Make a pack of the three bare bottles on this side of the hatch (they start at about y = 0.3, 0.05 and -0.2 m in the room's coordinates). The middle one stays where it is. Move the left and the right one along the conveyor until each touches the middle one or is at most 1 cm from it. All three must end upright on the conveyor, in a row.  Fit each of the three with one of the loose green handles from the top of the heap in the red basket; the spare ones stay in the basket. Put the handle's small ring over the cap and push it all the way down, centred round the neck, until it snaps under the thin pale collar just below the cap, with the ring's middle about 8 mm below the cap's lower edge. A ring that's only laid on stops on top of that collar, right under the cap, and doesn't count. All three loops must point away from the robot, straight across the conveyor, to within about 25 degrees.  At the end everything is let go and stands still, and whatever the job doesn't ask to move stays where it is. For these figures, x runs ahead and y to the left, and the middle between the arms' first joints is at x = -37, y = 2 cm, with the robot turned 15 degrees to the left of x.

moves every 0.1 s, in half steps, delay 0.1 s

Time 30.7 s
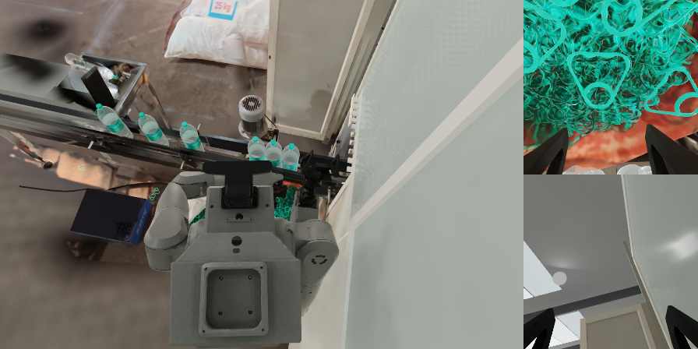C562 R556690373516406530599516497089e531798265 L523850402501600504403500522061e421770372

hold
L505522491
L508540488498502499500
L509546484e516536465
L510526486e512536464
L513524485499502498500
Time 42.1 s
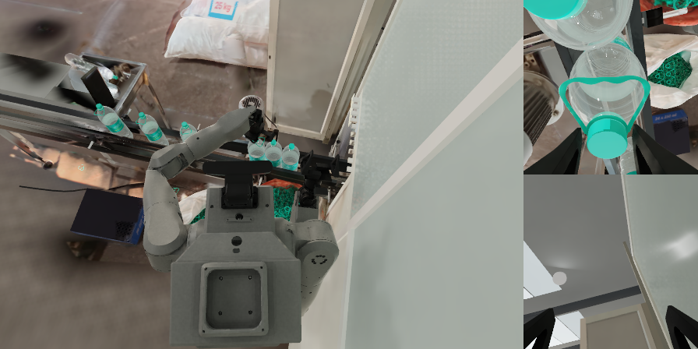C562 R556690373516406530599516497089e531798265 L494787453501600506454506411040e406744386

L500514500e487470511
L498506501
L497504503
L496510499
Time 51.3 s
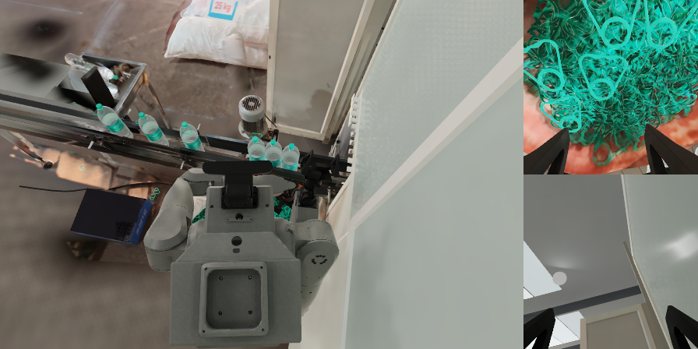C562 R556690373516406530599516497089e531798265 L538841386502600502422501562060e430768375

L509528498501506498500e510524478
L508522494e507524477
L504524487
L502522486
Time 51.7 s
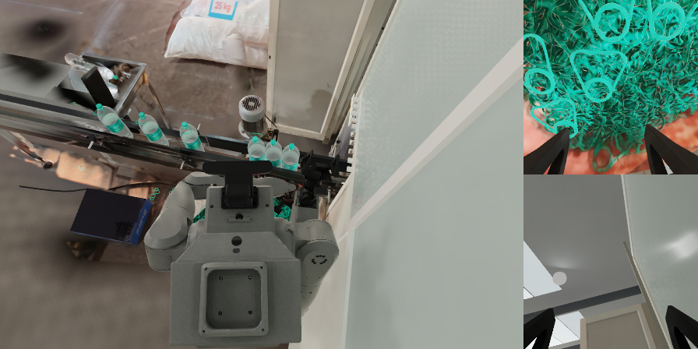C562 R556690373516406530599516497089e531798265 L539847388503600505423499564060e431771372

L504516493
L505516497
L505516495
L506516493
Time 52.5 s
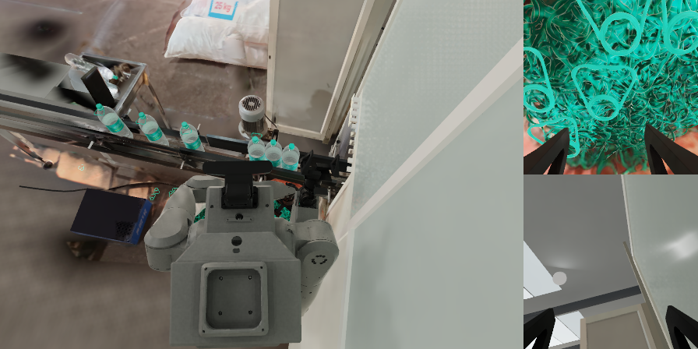C562 R556690373516406530599516497089e531798265 L539853386503600503424501565060e432774369

hold
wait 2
L505516497
L505532495500504500500
L506538493
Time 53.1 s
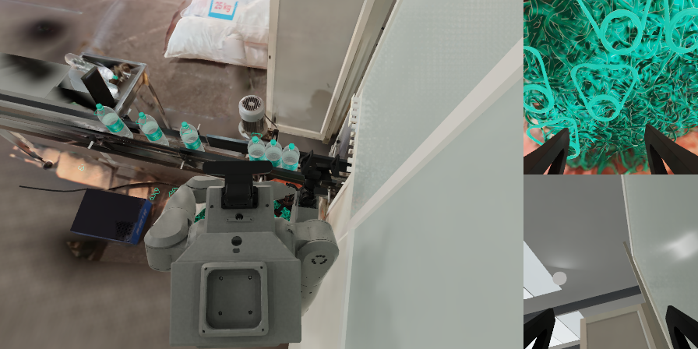C562 R556690373516406530599516497089e531798265 L539854386503600503424500565060e433774369

L503536490
L504530495
L503526497500502500500
L503524497
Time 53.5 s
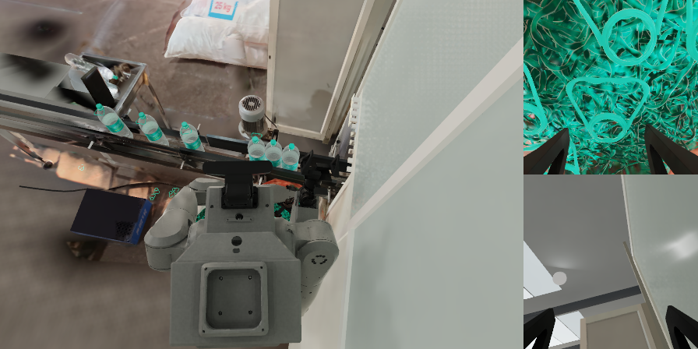C562 R556690373516406530599516497089e531798265 L540861385503600503425501566060e435776367

L501520496e507514483
L503518497e507516483
L498522491
L498516491
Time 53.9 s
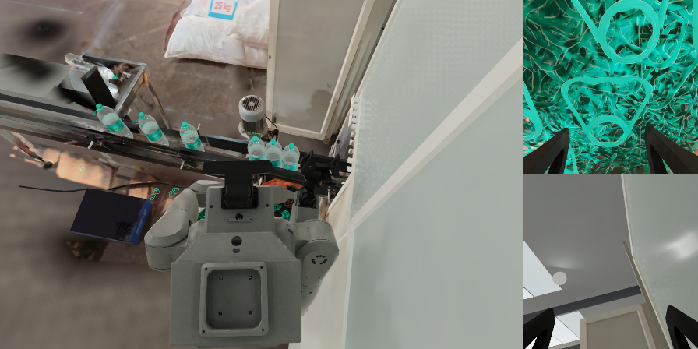C562 R556690373516406530599516497089e531798265 L541863386503600504426500568060e437778366

L496510491
L496506493
L496502491
L499500489
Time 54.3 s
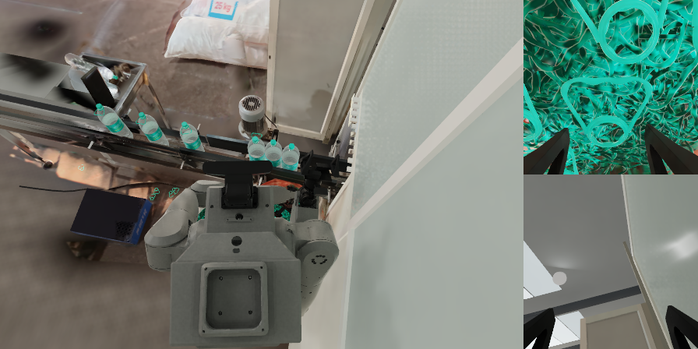C562 R556690373516406530599516497089e531798265 L541863386502600504426499568060e437778366

L500500492498500499460
L497504495498500499460
L499504496498500499460
L499504496498500499460
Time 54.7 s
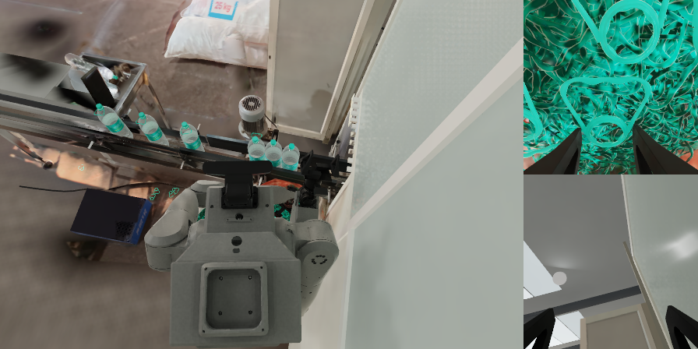C562 R556690373516406530599516497089e531798265 L541862386502600504426499568040e437778365

L500502494498500499460
L500502494498500499460
L499504496
L499504496
L499502496
L499502496
L500500500
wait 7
L500474500
L500448500
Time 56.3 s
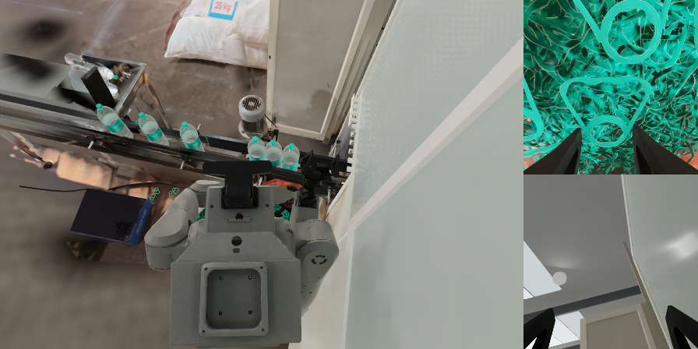C562 R556690373516406530599516497089e531798265 L541862385503600502426501567040e436777366

L496416515508488500490
L493396531513474499490
L484402541513466498490
L477422543513464498490
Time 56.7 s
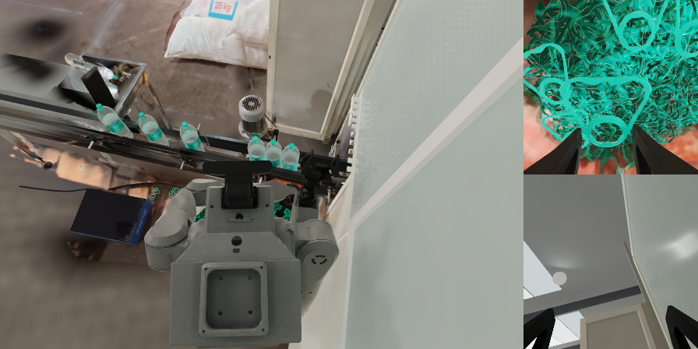C562 R556690373516406530599516497089e531798265 L541850384503600503420501561040e433777367

L468436547513462498490
L465440548511462497490
L466438553512462495490
L467438551512462495490
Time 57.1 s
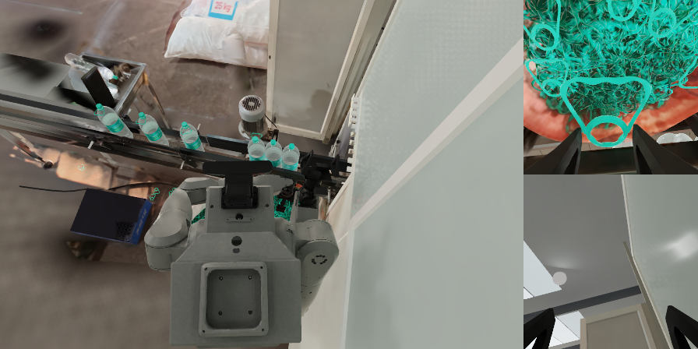C562 R556690373516406530599516497089e531798265 L536834393506599512406501534040e427775368

L467438549510462495490e470480516
L465440548510462495490e471474521
L464436554512462495490
L465430558512462495490
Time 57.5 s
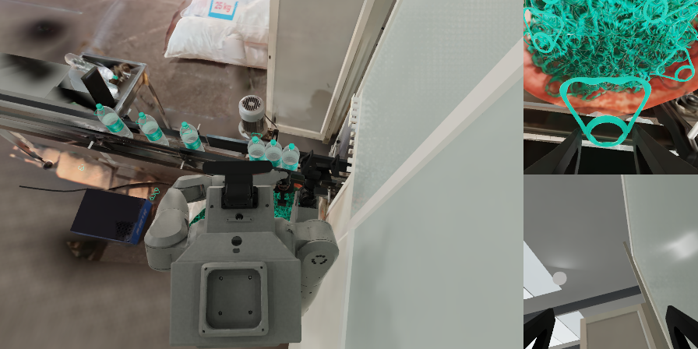C562 R556690373516406530599516497089e531798265 L531823400507598517400506508040e421773369

L466432555510462493490
L465436548510462493490e471470523
L463438548510462493490e469464527
L463432556511464491490
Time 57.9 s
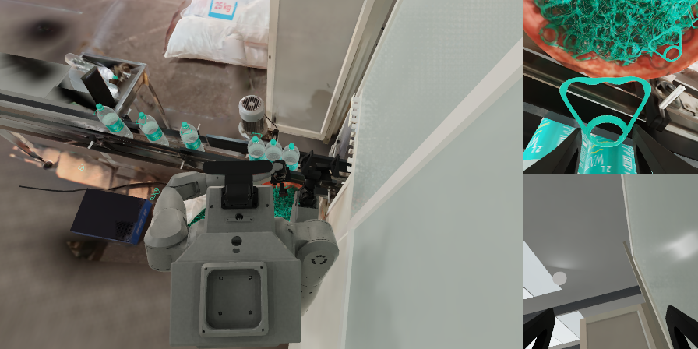C562 R556690373516406530599516497089e531798265 L526811409508596525403513481040e417770371

L465430557509464490490
L465436548509462490490e476468520
L468436547510462488490e474462526
L466428553510464488490
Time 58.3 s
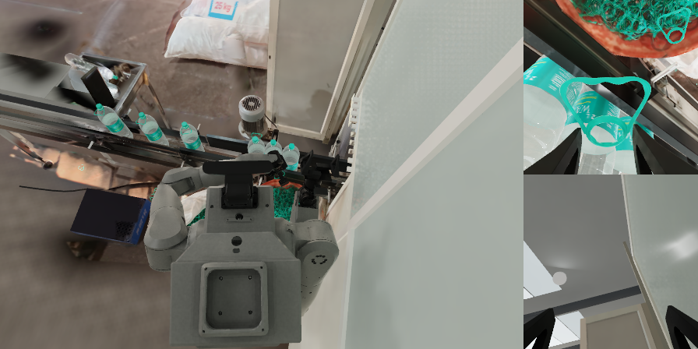C562 R556690373516406530599516497089e531798265 L521799418509594532413523457040e412765374

L469428556508464486490
L471434550508464488490
L475438545506464487490e482458526
L479434546506464485490e481452530
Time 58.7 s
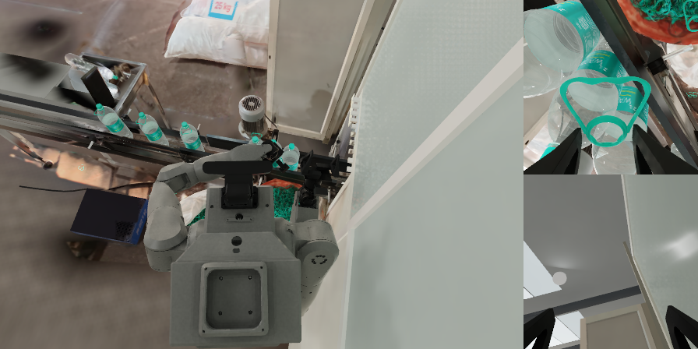C562 R556690373516406530599516497089e531798265 L516787427511592538430534438040e409761377

L481420559509464484490
L486416565511464482490
L501434561505476489490
L513446562502484494490
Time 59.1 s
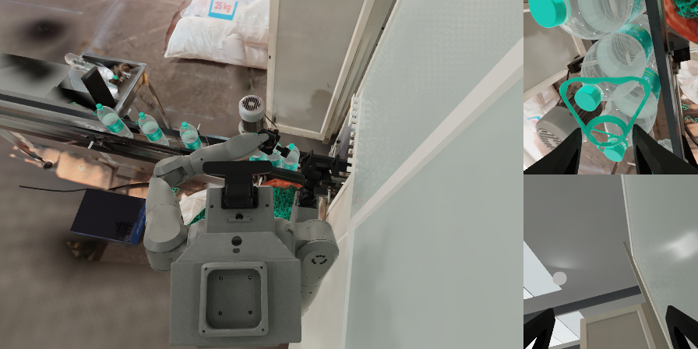C562 R556690373516406530599516497089e531798265 L513773438512588546451545425040e408754381

L516472540501492496490
L511492513e509486511
L503506503e498490506
L497510503
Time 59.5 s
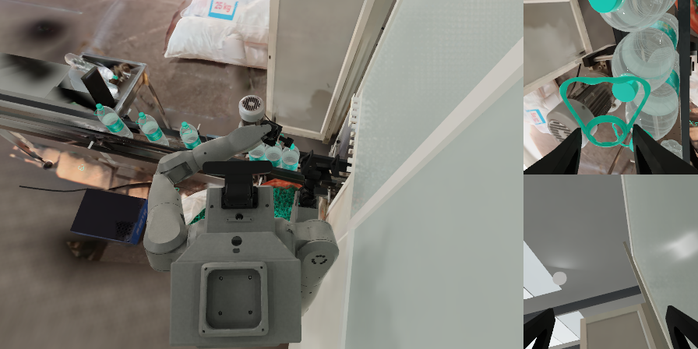C562 R556690373516406530599516497089e531798265 L516768445512587547456548424040e412751384

L495506509
L495508509
L496506505
L497502503
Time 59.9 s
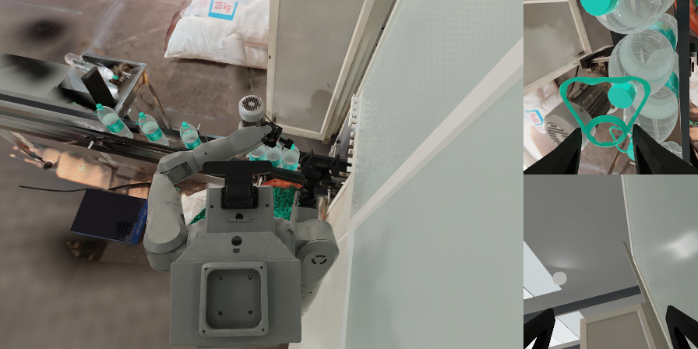C562 R556690373516406530599516497089e531798265 L517771445512587547455547424040e412752384

L497498503
L495496503
L495496503
L497496503
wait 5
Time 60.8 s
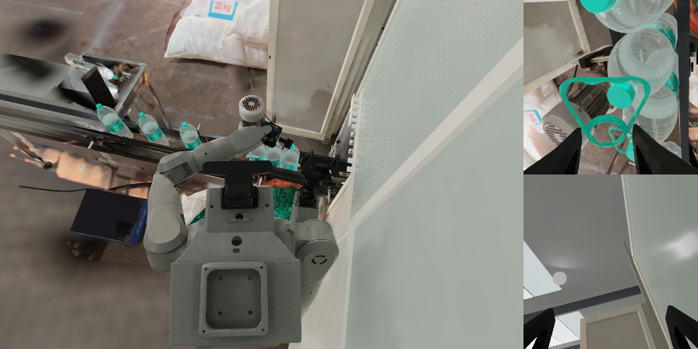C562 R556690373516406530599516497089e531798265 L516772445512588547456547423040e412752384

L498504499
L499510498
L499516496
L501512496
L501512498
L500514500
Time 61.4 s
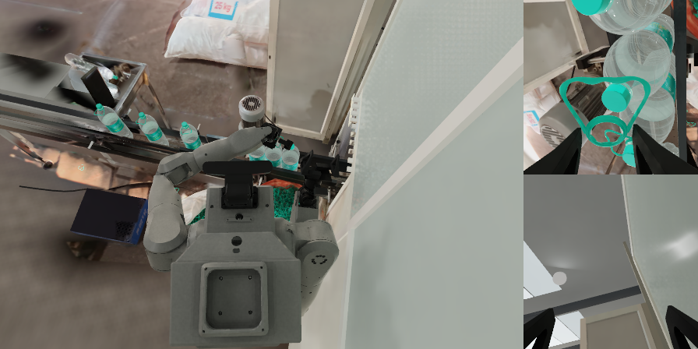C562 R556690373516406530599516497089e531798265 L516773444512588546456546423040e412753383

L500516500
L500518500
L499518502
L499516502
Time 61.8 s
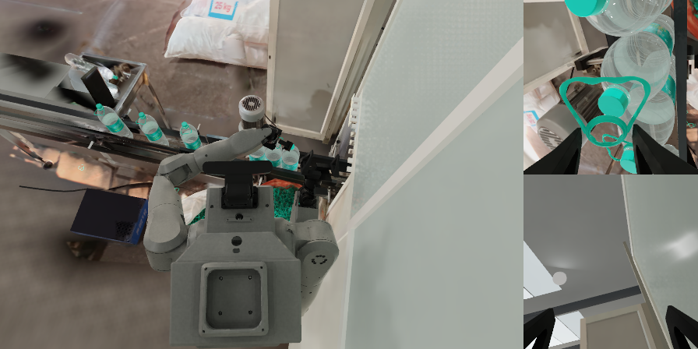C562 R556690373516406530599516497089e531798265 L516776445512588546456546423040e412754382

L502518499
L502518501
L502516501
L500516500
